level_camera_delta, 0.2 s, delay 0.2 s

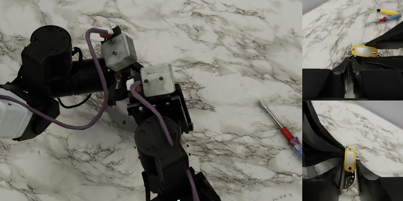R 26 642 285, -2 23 97, 97 -24 8, 20. L 5 657 318, 96 18 23, 24 -3 -97, 2. Camera 755, 0 92 38, 100 0 0

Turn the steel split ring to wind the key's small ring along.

R507504495500500500480 L500496503501499499498
